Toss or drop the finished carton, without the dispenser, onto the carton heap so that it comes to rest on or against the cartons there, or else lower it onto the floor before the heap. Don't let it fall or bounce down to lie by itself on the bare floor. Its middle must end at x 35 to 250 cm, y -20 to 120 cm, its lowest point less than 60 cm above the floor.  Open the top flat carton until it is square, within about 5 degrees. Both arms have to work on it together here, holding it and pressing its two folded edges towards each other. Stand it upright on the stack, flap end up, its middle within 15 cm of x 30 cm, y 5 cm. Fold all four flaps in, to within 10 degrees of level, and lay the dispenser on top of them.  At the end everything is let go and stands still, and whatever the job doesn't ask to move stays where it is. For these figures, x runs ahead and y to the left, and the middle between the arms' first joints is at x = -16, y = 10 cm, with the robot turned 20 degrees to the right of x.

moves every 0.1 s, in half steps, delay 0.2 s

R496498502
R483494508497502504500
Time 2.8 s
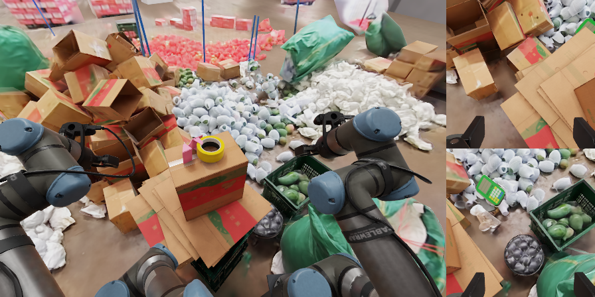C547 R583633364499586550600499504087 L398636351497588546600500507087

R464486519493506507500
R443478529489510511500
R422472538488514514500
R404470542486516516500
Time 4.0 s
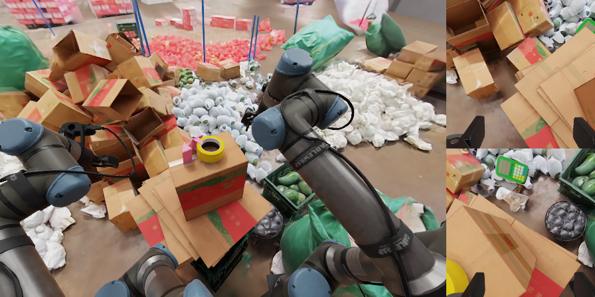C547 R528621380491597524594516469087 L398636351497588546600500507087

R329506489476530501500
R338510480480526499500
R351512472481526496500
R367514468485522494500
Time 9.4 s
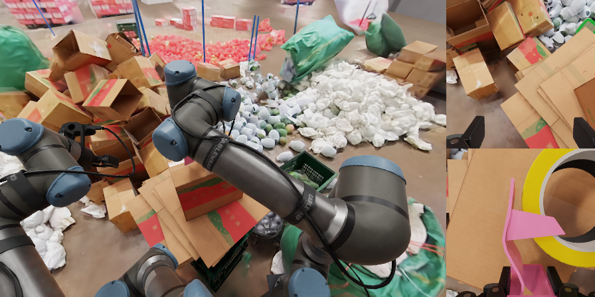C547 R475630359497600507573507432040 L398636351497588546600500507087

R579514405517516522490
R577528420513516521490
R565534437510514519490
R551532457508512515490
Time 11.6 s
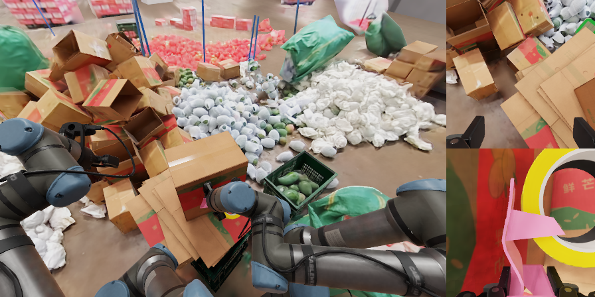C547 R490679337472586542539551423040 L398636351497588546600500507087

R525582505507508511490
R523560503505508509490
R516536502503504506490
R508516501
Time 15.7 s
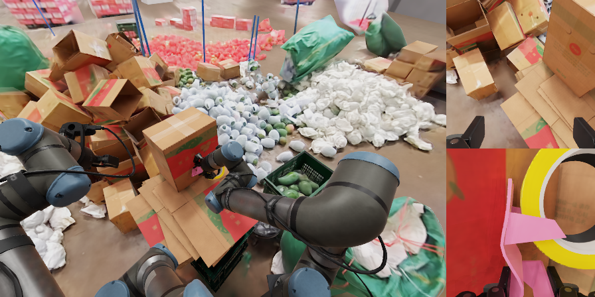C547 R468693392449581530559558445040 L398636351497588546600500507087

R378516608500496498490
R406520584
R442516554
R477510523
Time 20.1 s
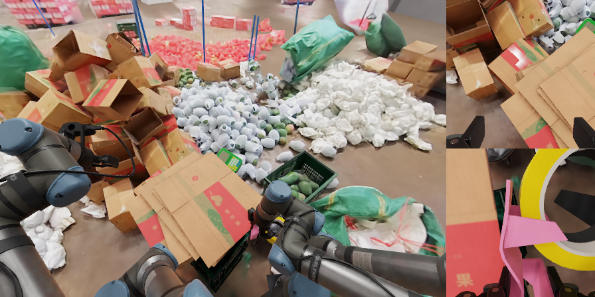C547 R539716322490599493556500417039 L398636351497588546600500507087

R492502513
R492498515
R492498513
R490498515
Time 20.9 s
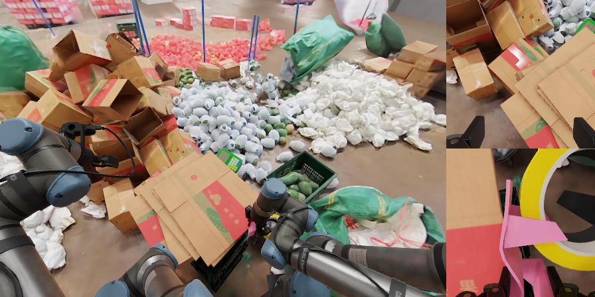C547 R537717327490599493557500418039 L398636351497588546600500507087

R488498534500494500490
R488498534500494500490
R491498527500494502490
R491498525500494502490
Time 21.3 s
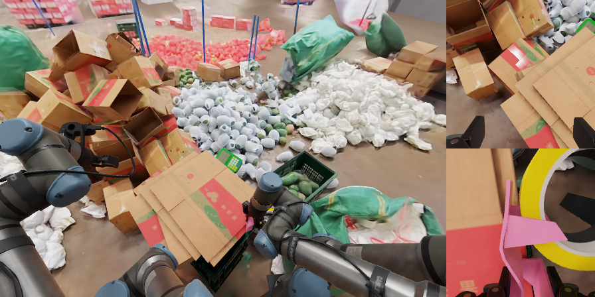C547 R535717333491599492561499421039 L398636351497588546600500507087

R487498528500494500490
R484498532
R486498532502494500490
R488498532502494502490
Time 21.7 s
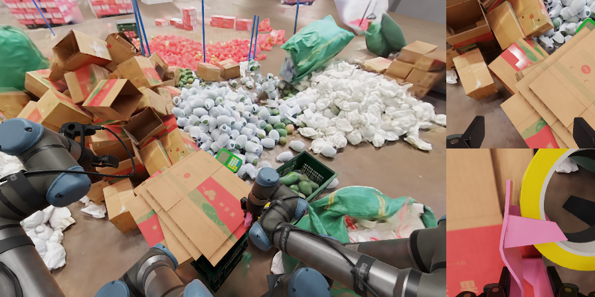C547 R533717338491599492564499423039 L398636351497588546600500507087

R488498532500494502490
R486498532500494500490
R489498526
R487498526500494500490
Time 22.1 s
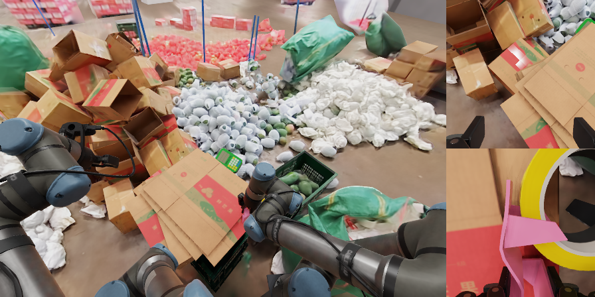C547 R531717344491599491566500425039 L398636351497588546600500507087

R487498528
R484498532500494502490
R486500530500494500490
R484498532500494500490
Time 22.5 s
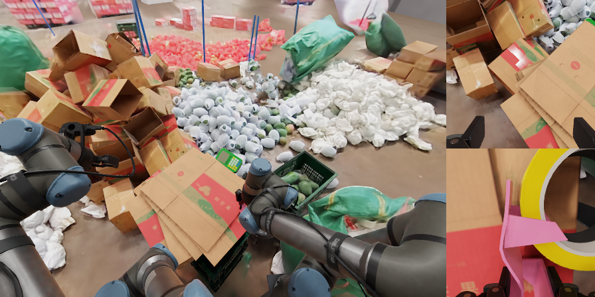C547 R529717348492599491568499427039 L398636351497588546600500507087

R484498532500494500490
R486498532502494500490
R489500524
R487498524500496500490
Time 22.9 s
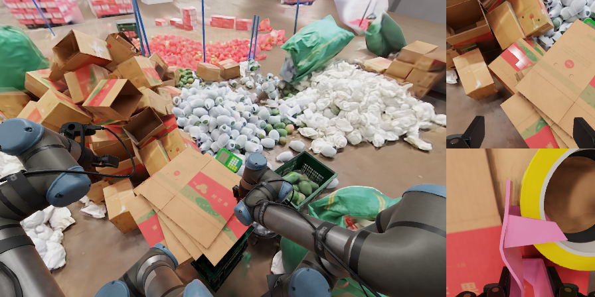C547 R527717353492599491571499430039 L398636351497588546600500507087

R485498526500494502490
R482498531500494502490
R482500531500494500490
R482498531500494500490
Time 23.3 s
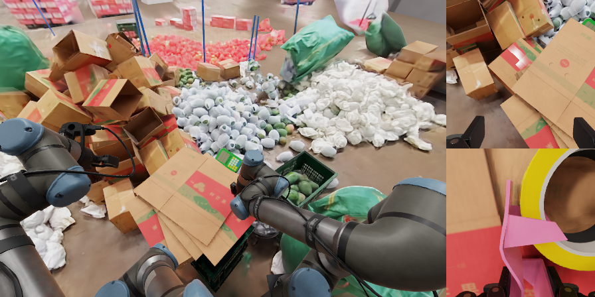C547 R524717358492599491574500432039 L398636351497588546600500507087

R484500530500494500490
R483500528500494500490
R485500524
R501492508
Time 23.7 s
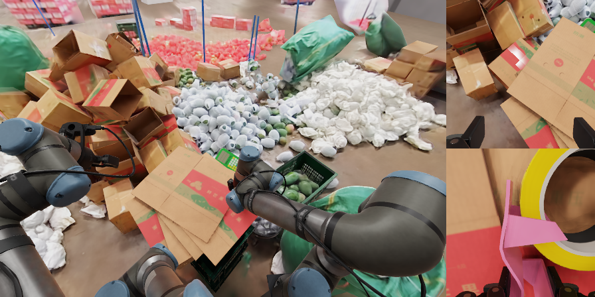C547 R521717364493599491576500435039 L398636351497588546600500507087

R515488492
R517488490
R510496481500488502490
R505500475500476502490
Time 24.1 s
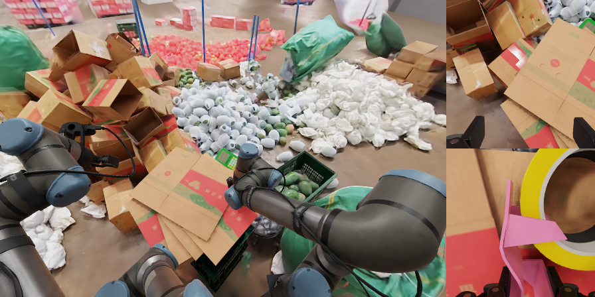C547 R521715364493599490577499436039 L398636351497588546600500507087

R502500471498472500490
R500500472498472500490
R500500470498472500490
R499500472500474502490
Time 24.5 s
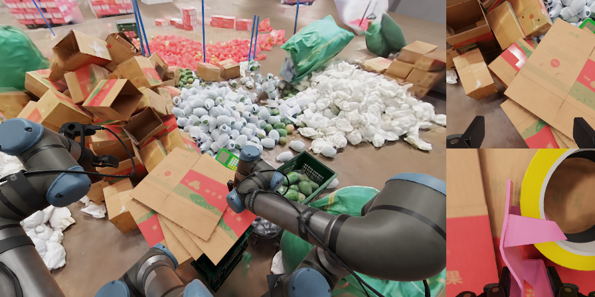C547 R523715360494599489585500447039 L398636351497588546600500507087

R500502472498474500490
R502502469498472500490
R502500471498472500490
R500500472500472500490
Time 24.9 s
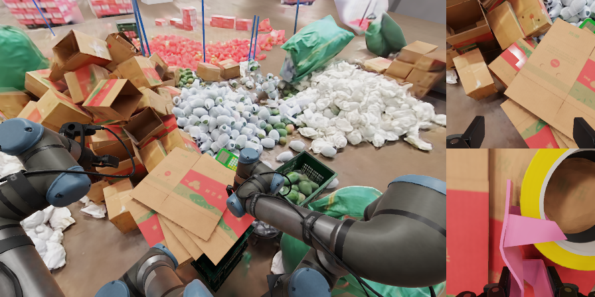C547 R523715354496599487593499464039 L398636351497588546600500507087

R500500472500472500490
R501502474500474500490
R502506486498486500490
R501512494
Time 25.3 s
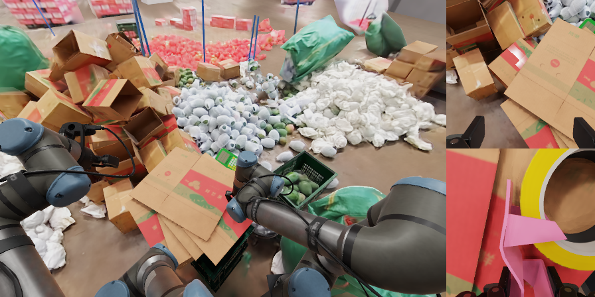C547 R523716350497599486598500479039 L398636351497588546600500507087

R500510498500500500527
R500506498500500500527
R500502500500500500527
R502500500500500500520
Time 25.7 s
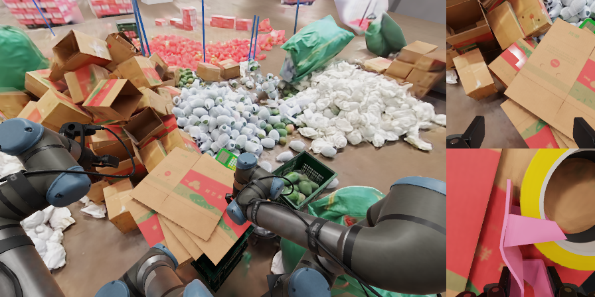C547 R523717349498599486599500483046 L398636351497588546600500507087

R500500500500500500508
hold
hold
hold
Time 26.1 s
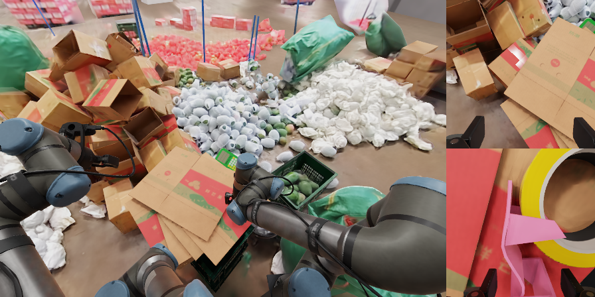C547 R523717349498599486599500483066 L398636351497588546600500507087

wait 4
R500488500
R500476500
R500466502
R498464502
R500470502
R500470502
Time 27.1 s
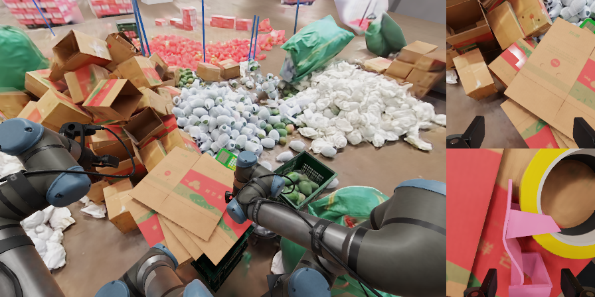C547 R523713348498599485599499483066 L398636351497588546600500507087

R500470502
R498464502
R500466502
R500472502
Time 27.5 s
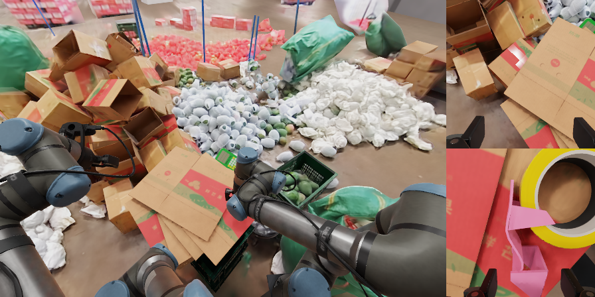C547 R523707349498599485599499483066 L398636351497588546600500507087

R500484502
R498492502
hold
hold
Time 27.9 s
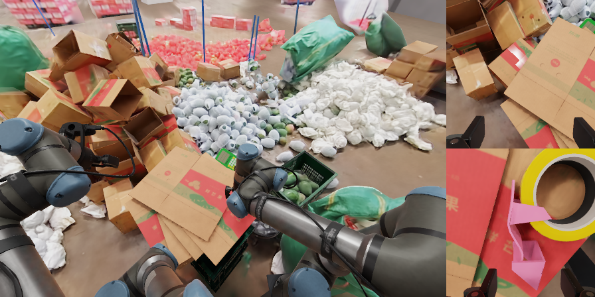C547 R523704349498599485599499483066 L398636351497588546600500507087

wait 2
R498492502498504502500
R489476511491514509500
R477452527482530518500
R468426548475546527500
R465400571470556536500
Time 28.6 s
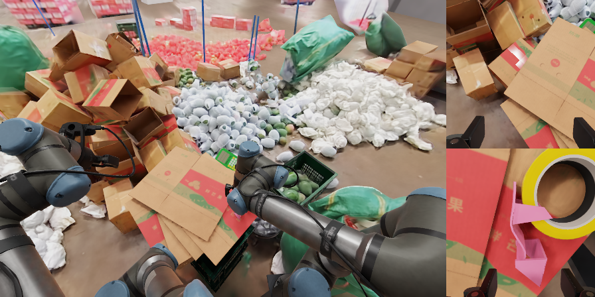C547 R522701350494598483598502478066 L398636351497588546600500507087

R471376592465564543500
R482356613464566547500
R502344629464566549500
R521340634468562548500
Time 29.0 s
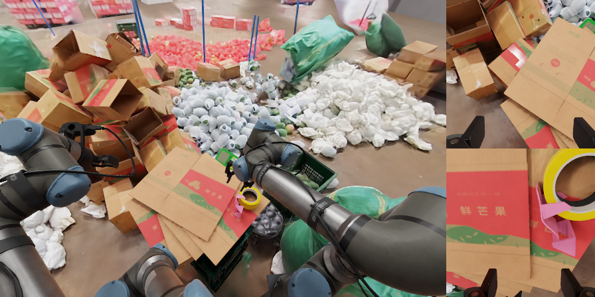C547 R516682364463589472581516444066 L398636351497588546600500507087

R540346630471556546500
R549362615479548541500
R550392591484536532500
R535432556491522521500
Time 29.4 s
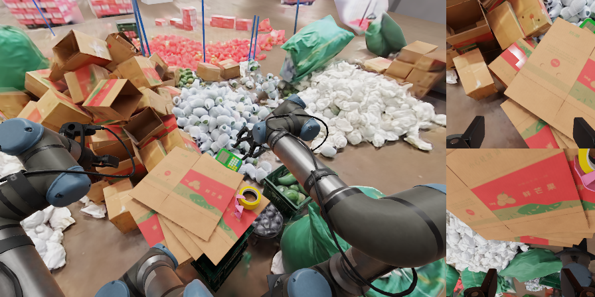C547 R520653387429567477547521415066 L398636351497588546600500507087

R517470524495510509500
R503494506
hold
hold
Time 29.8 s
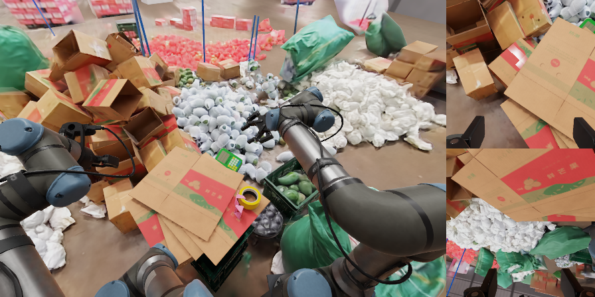C547 R525641397419556484533521408066 L398636351497588546600500507087

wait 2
L500502502500502498500
L499508510497504494500
L497516523492510487500
L494526535487514479500
L494534547485518474500
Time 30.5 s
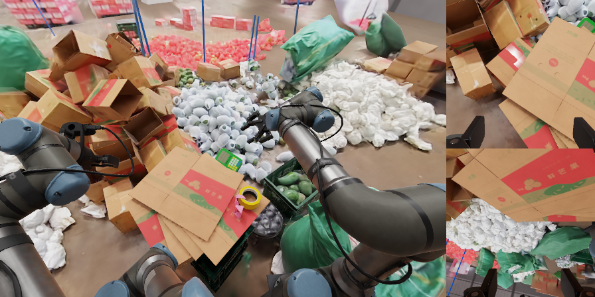C547 R525641397419556484532521408066 L397637353501589545600496505087

L493544557484522468500
L492552565483524462500
L493560571482526454500
L494566577482526450500
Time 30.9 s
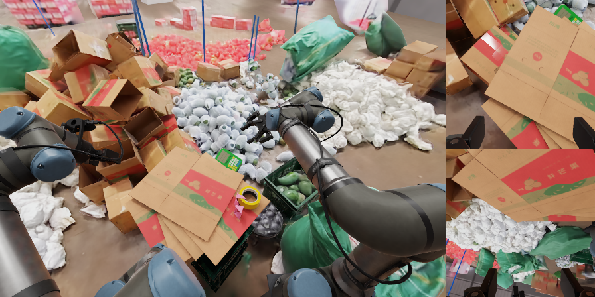C547 R525641397419556484532521408066 L396644362524591534597477493087

L492572582483524446500
L491580586485522443500
L491590588487518441500
L491598588486516439500
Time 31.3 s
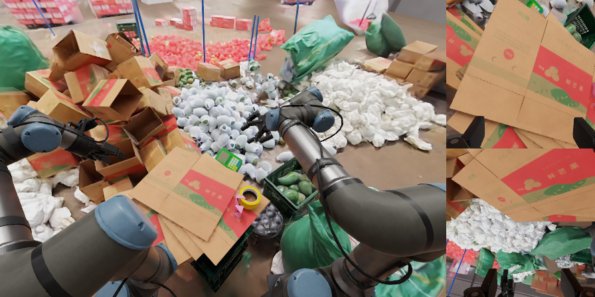C547 R525641397419556484532521408066 L395656375554582520584449484087

L493606588486512439500
L493612586489508441500
L494618583489504443500
L496622577489500445500
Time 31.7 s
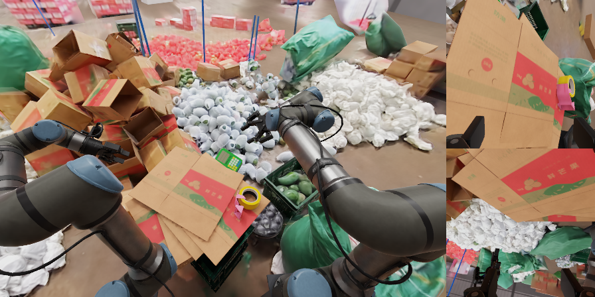C547 R525641397419556484532521408066 L393676393585553506553417484087

L497626573488496449500
L500626563488494455500
L503620554489492461500
L506612546490492465500
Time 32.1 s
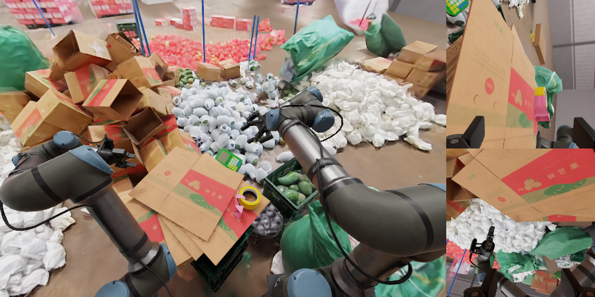C547 R525641397419556484532521408066 L392699406597523505523403491087

L507600537490490471500
L507586527491492477500
L506564519494494483500
L505540511497498490500
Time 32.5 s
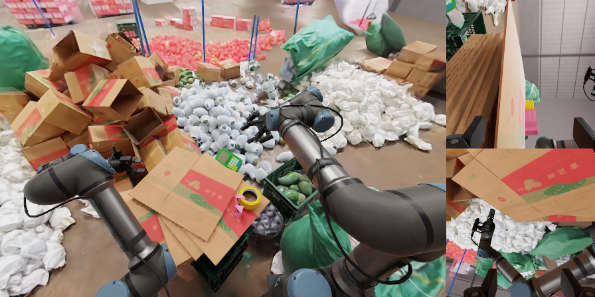C547 R525641397419556484532521408066 L393716413599506509506400497087

L503518506
L502506500
hold
hold
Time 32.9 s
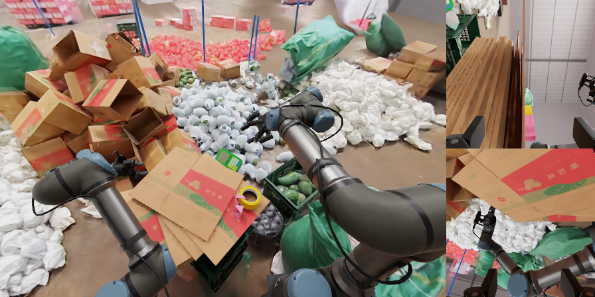C547 R525641397419556484532521408066 L394722415599500511500400499087

hold
L512502499498500498460
L524502495498500498460
L533502494498500500460
L533498494500500500460
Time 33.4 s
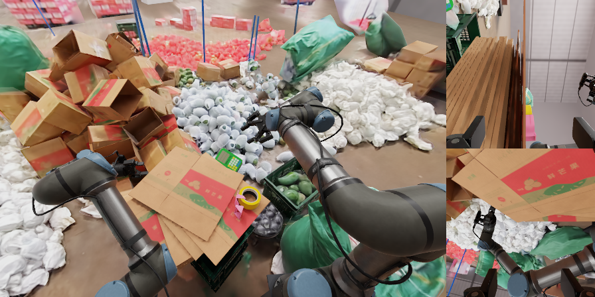C547 R525641397419556484532521408066 L395723415599500511500400500078

L534496496500500500474
L520496498500498500481
L520496498500500502494
L522496497
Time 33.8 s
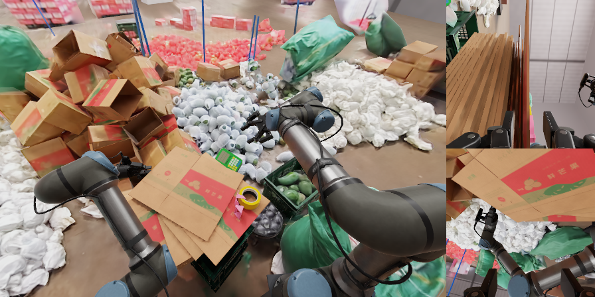C547 R525641397419556484532521408066 L401723413599499511499400501027

L528496497
L526496497
L522498495
L520498496
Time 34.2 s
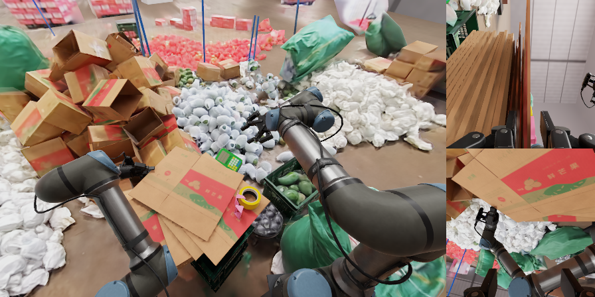C547 R525641397419556484532521408066 L405723413599500511500400501027

L518498498
L512496500
L504496501500500500472
L500496500500500500472
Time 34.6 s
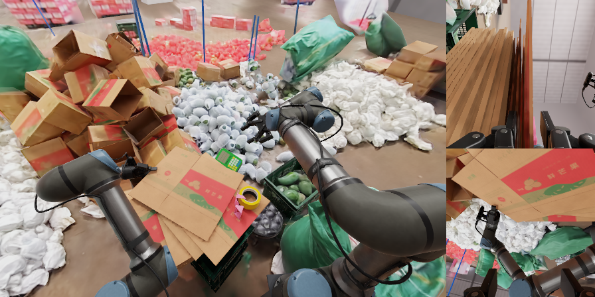C547 R525641397419556484532521408066 L408724412599500511500400501027

L500496500500500500473
L500498500502500500490
L500496500502500500495
L500498500502500500495
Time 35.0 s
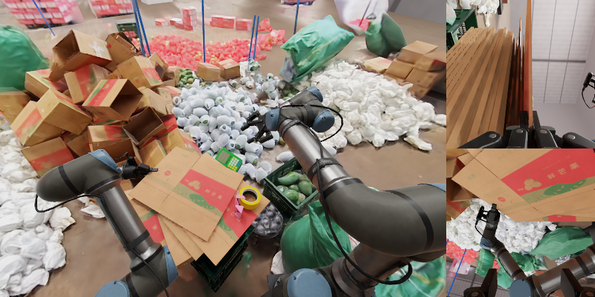C547 R525641397419556484532521408066 L409723412599500511499400501005

L500498500500500500495
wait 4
L500488500
L500476500
L500466500
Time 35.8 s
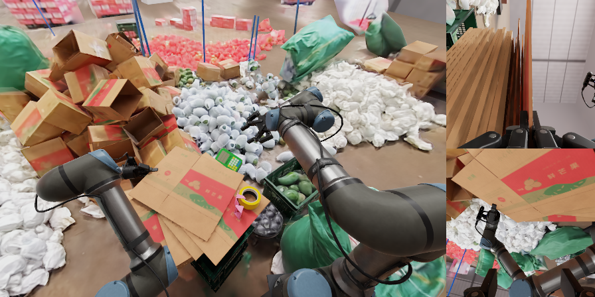C547 R525641397419556484532521408066 L409723412599499511499400500005

L500466500
L500472500
L500484500
L500496500
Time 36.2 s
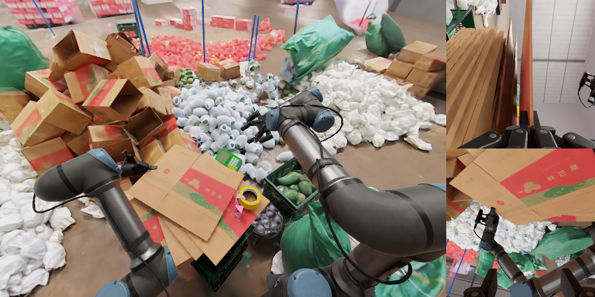C547 R525641397419556484532521408066 L409717412599499511499400500005

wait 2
L498498500
L498492498496498500495
L495482493492498503495
L493474489486498504495
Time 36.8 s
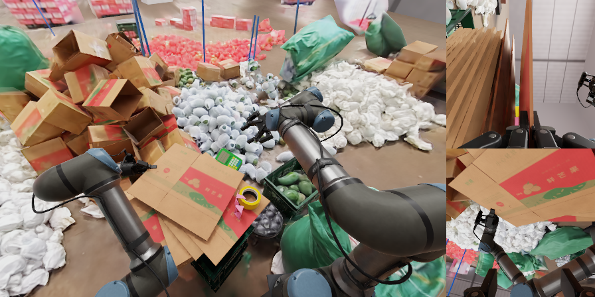C547 R525641397419556484532521408066 L409716412599499511499400500005

L490466485482500504495
L490458481478498503495
L487450475474498505495
L486446471470496506495
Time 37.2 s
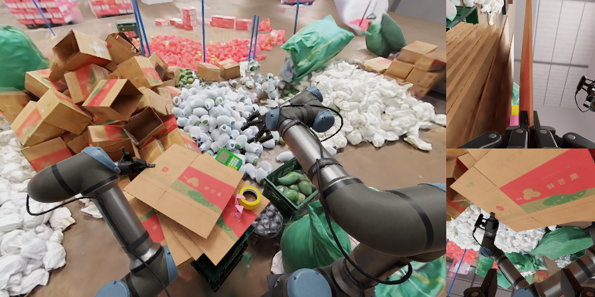C547 R525641397419556484532521408066 L407711410599503512501400509005

L488442467469496508495
L489440463467494508495
L491438459463492509495
L493438457461490509495
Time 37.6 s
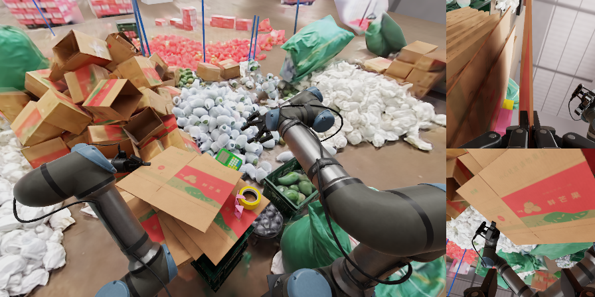C547 R525641397419556484532521408066 L405701405599509513505404527005

L494438452459490509495
L496438450457488509495
L497442446455486510495
L501444445455484510495
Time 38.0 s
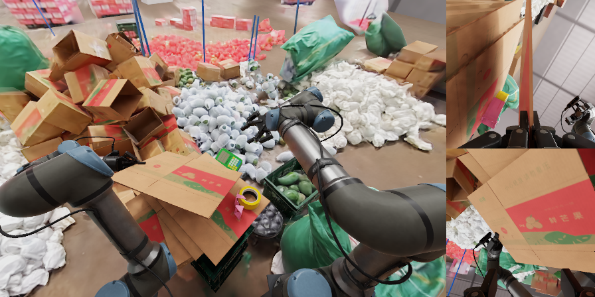C547 R525641397419556484532521408066 L404689397597518515508414551005

L503448443457482509495
L507452443457480507495
L509458442457478507495
L511462444455478508495
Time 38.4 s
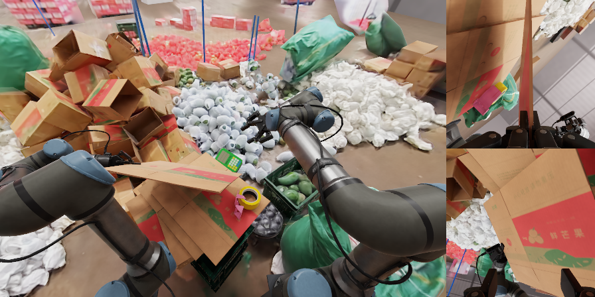C547 R525641397419556484532521408066 L404679387594529519507432573005

L511468446457478509495
L513472446459476507495
L514478448461476507495
L514480452463474507495
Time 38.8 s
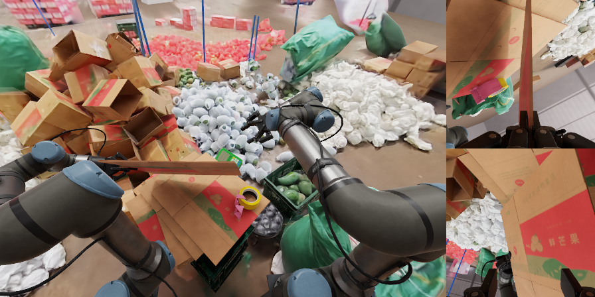C547 R525641397419556484532521408066 L406672376589540522498455589005

L513486456465476506495
L513490458468476504495
L511494462470478504495
L512494466474478503495
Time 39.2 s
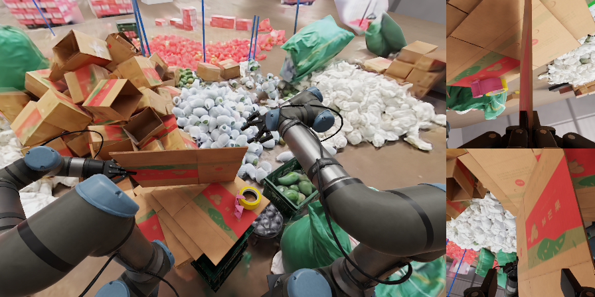C547 R525641397419556484532521408066 L409669368584549525485477596005

L511496472478480505495
L509498477482484502495
L508502481486486502495
L504502485488490501495
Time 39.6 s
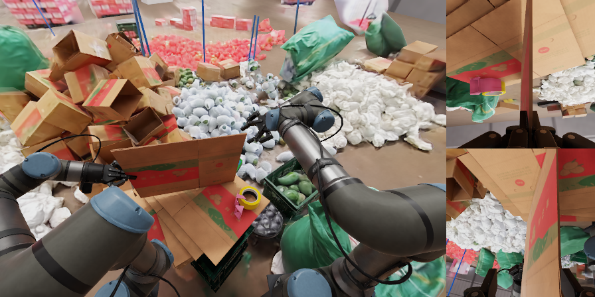C547 R525641397419556484532521408066 L411667362579555528472492596005

L503502492492494501495
hold
hold
hold
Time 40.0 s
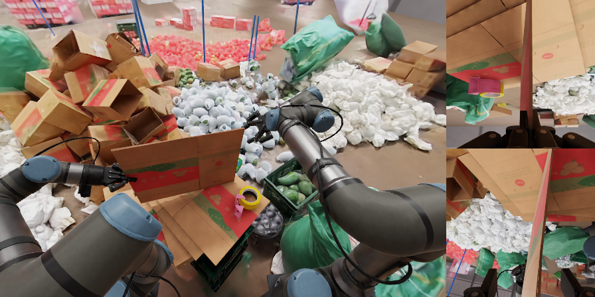C547 R525641397419556484532521408066 L412668359577558528467498594005

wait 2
R491500493 L500504500
R480502486 L500508500
R473502481 L500510500
R473504481 L500510500
